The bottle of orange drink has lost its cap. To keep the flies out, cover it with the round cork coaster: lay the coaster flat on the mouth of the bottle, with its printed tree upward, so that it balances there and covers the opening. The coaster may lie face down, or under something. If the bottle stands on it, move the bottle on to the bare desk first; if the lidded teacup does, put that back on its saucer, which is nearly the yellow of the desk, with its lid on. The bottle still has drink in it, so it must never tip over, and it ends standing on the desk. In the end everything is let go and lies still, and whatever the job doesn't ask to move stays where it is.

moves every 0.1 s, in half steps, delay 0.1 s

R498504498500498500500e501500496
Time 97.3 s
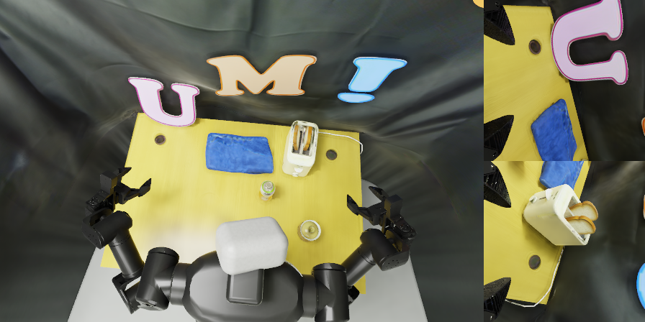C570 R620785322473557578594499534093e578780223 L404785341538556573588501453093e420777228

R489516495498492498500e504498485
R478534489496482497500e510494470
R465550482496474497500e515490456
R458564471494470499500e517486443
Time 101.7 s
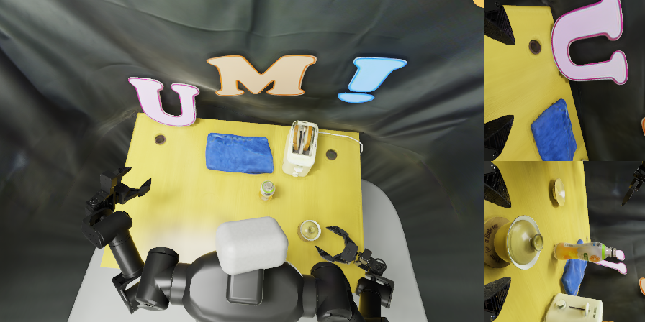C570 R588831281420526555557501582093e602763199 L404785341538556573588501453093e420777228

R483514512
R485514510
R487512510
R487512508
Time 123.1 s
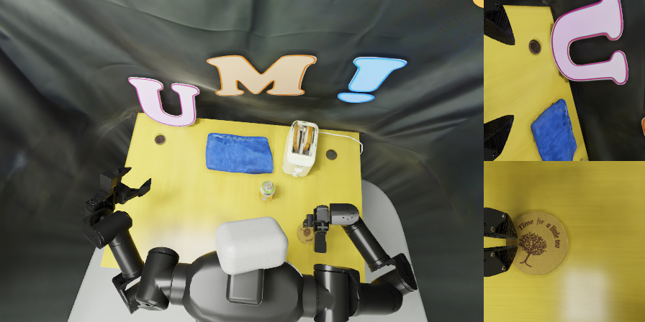C570 R582844291500600500400500508007e622751232 L404785341538556573588501453093e420777228

hold
R500500500500500500504
hold
R500500500500500500504
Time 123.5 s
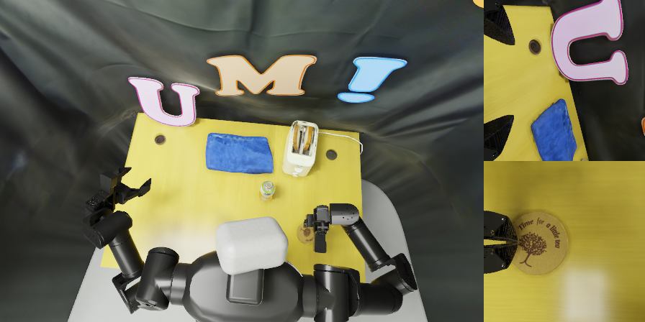C570 R582844291500600500400500508001e622751232 L404785341538556573588501453093e420777228

R500500500500500500504
hold
R500500498500500500540
R499500496500500500540
R499500494500500500540
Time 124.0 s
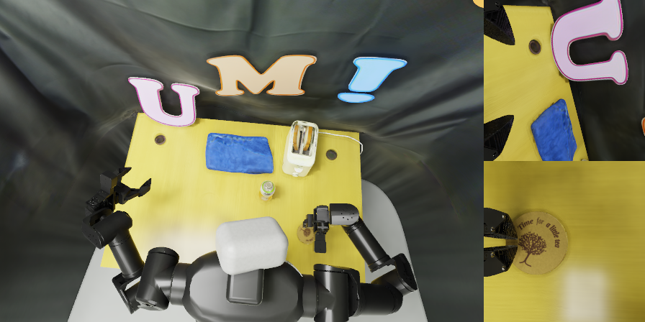C570 R582844291500600500400500508017e622751232 L404785341538556573588501453093e420777228

R499500492502500498540
R501500494502500498540
R501500494500500500540
R501498496500502500529
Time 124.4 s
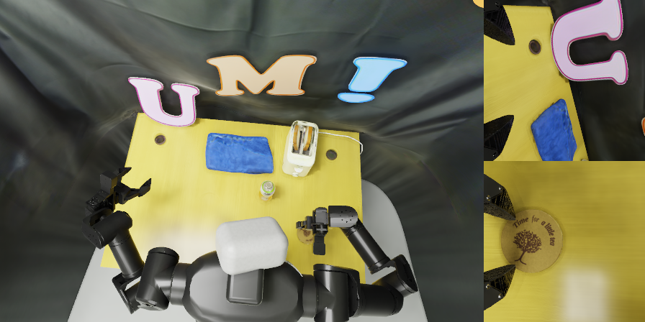C570 R581844289500600500400500508069e622751231 L404785341538556573588501453093e420777228

R502498498500502500517
R502500500500500500507
hold
hold
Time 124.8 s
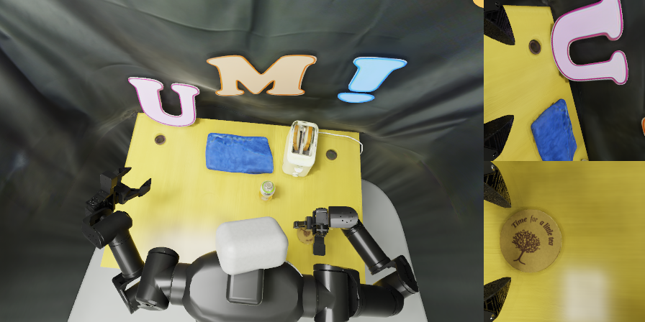C570 R581844289500600500400500509092e623751230 L404785341538556573588501453093e420777228

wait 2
R502504500
R502508500
R502508500
R500508500
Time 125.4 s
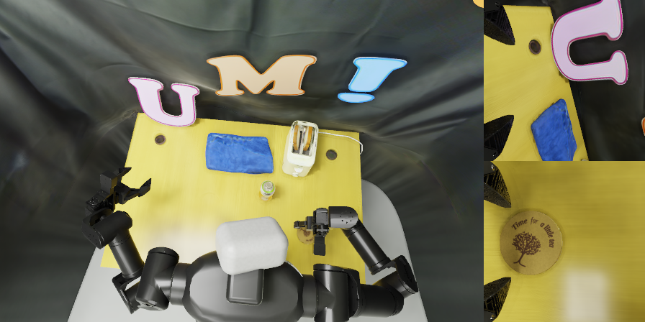C570 R582845289501600500400501509092e622751230 L404785341538556573588501453093e420777228

R498508500
R498508498
R498510498
R498510498
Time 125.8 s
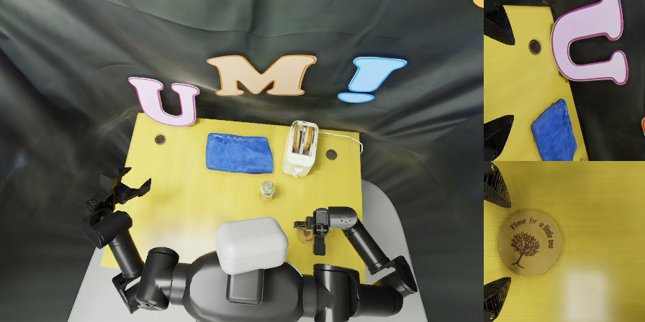C570 R582846289501600500400501509092e622752230 L404785341538556573588501453093e420777228

R498510498
R498508498
R498508500
R498508500
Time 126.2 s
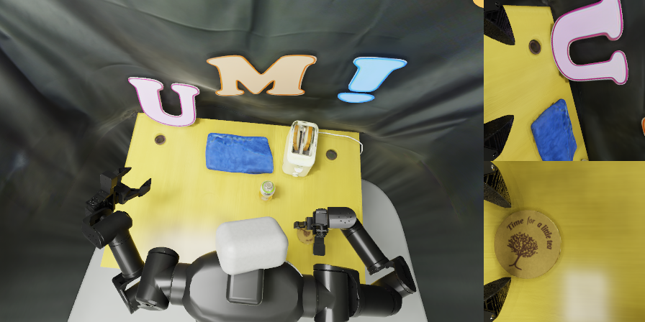C570 R582848289501600500400501509092e622752230 L404785341538556573588501453093e420777228

R498506500
R498504498
R496502499500500500494
R496502499500500500494
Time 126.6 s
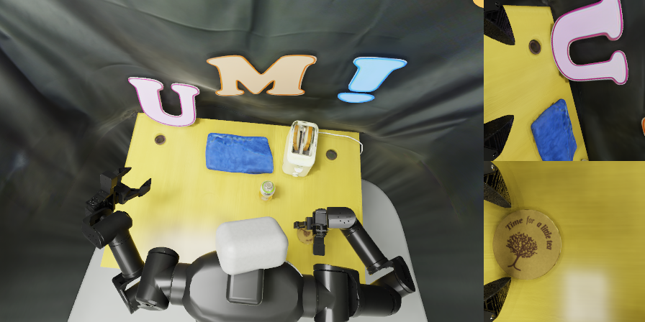C570 R582849289501600500400501509092e621753230 L404785341538556573588501453093e420777228

R496502501500500500488
R498500500500500500488
R498500500500500500488
R502502500500500500488
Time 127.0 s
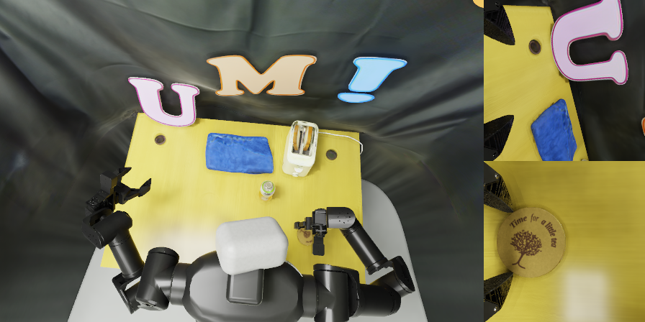C570 R582849289500600500400500509081e621753230 L404785341538556573588501453093e420777228

R502502498500500500488
R502502498500500500488
R500502498500500500488
R499504496500500500488
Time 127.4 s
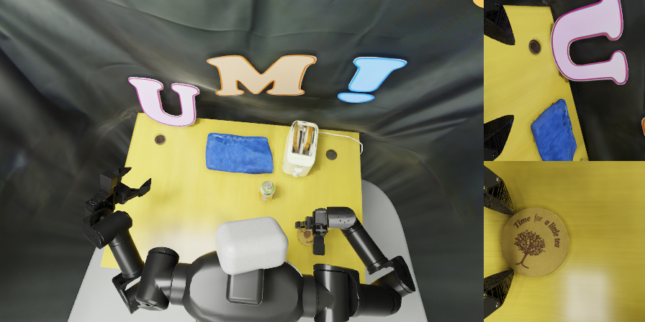C570 R582848290500600501400500509076e621752230 L404785341538556573588501453093e420777228

R499502494498500500488
R499502492498500500488
R500500500500500500488
R500500500500500500488
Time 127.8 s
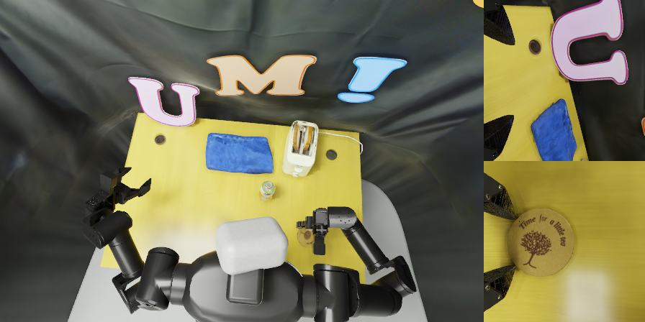C570 R582847290500600501400500509063e622752230 L404785341538556573588501453093e420777228

R500498500500500500488
R500498498500500500488
R500500498500500500488
R499500496500500500488
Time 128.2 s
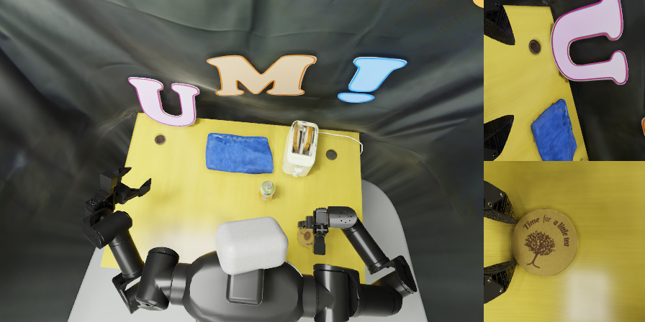C570 R582847291500600502400500509051e622752230 L404785341538556573588501453093e420777228

R499502496498500500488
R499502496498500500488
R499504496498500500488
R499504494500500500488
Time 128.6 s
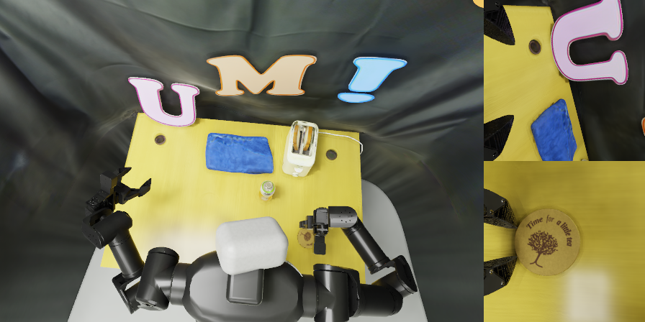C570 R582846291500600502400500509038e622752230 L404785341538556573588501453093e420777228

R499504494500500500488
R499506492498500500488
R499506492498500500488
R499504492498500500488
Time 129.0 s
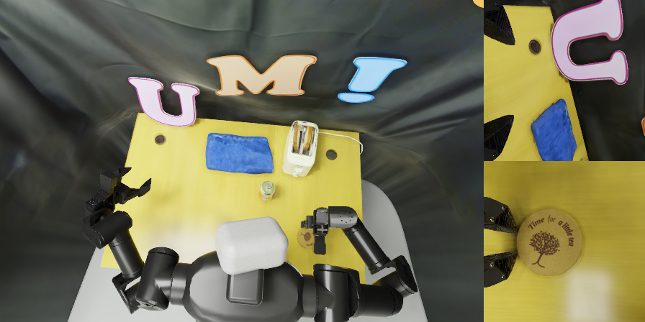C570 R582846291500600502400500509024e622751230 L404785341538556573588501453093e420777228

R499504492498500500488
R499504492498500500490
R501504492498500500491
R501504492498500498493
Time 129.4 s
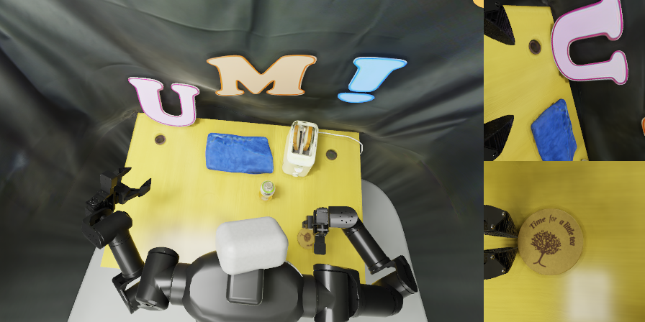C570 R582846291500600502400500509011e622751230 L404785341538556573588501453093e420777228

R501504494498500498495
R501504494498500500495
R501504496
R503502496
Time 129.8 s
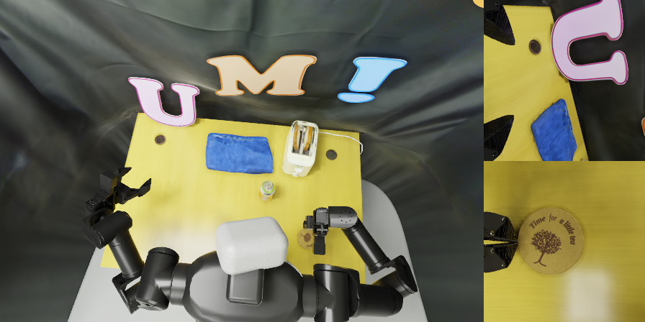C570 R582846291500600502400500509000e622751230 L404785341538556573588501453093e420777228

R503502496
R503504496
R503504496500500498540
R503502496500500498540
R499504496500500500540
R500500500500500500540
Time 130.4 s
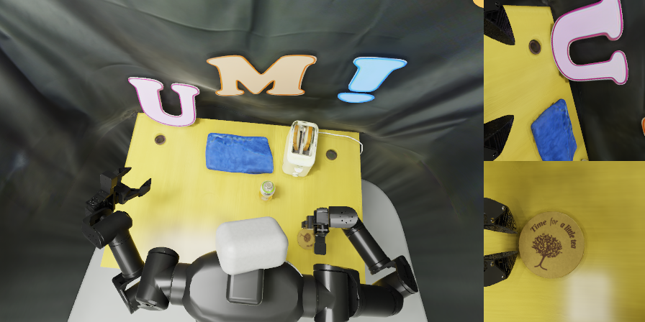C570 R583846291501600502400501509031e622751230 L404785341538556573588501453093e420777228

R500500500500500500540
R498500500500500500540
R498500500500500500530
R498500500500500500518
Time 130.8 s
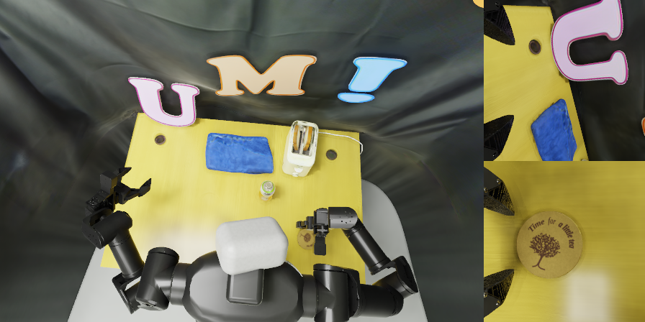C570 R583846290501600502400501509079e622751230 L404785341538556573588501453093e420777228

R500498502500500500508
hold
hold
hold
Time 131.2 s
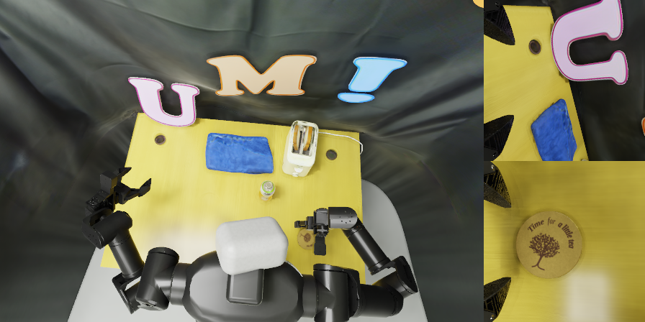C570 R583846290501600502400501509092e622751230 L404785341538556573588501453093e420777228

hold
R497504494
R497508488
R496508484498500502500
R494508485
R498506486
